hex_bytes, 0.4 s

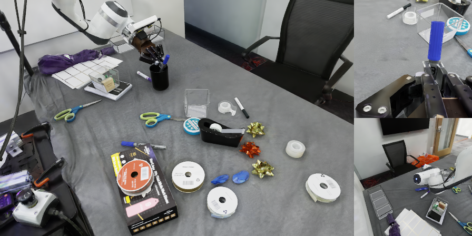R -90 501 906, 66 51 -55, -64 0 -77, 13. Camera 629, -4 67 74, 100 6 0

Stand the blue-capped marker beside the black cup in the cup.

8088037FF805807807F70
